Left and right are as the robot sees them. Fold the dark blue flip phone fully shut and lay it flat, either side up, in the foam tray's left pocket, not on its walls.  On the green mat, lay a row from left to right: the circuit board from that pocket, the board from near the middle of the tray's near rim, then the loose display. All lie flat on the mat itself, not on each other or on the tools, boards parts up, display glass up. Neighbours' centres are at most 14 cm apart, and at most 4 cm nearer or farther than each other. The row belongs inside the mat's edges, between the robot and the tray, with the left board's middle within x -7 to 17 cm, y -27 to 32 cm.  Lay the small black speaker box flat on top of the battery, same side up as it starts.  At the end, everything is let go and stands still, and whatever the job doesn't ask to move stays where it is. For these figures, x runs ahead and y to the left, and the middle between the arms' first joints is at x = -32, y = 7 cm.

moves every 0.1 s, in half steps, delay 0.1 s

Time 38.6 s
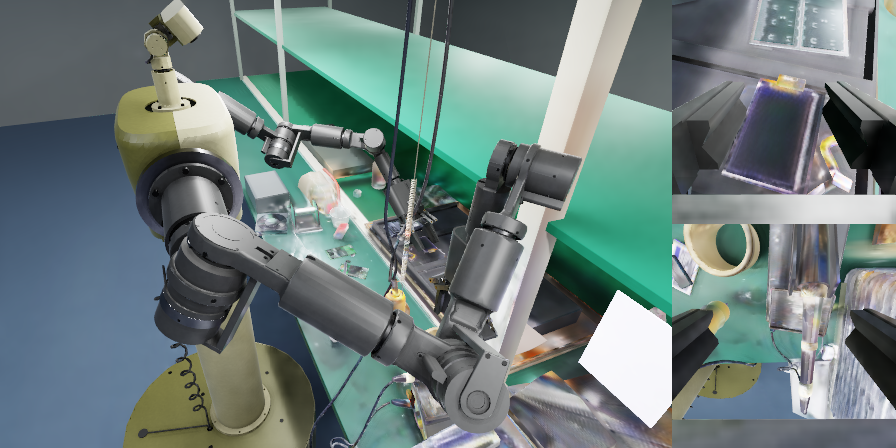C534 R553646375498600499534500406079e535609331 L568681486544566439419500441052e460618546

hold
hold
L480492492
L462486483
L438494471502496501500
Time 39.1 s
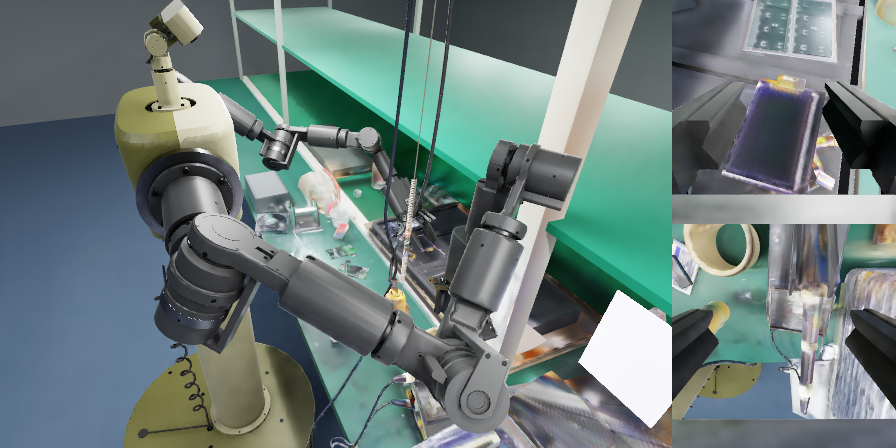C534 R553646375498600499534500406079e535609331 L565679485544566439419500441052e456623550

L423496461502490501500
L419502455503488499500
L419508455503486499500
L420510451503486499500
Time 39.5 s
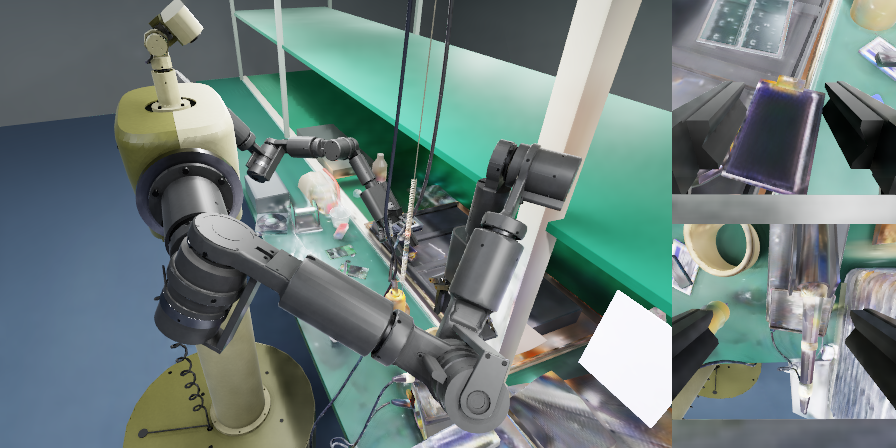C534 R553646375498600499534500406079e535609331 L548678475550567444426499433052e444638553

L422510452502484501500e441576448
L424520453502486501500e433580430
L426532453502488501500
L436566461500492500500
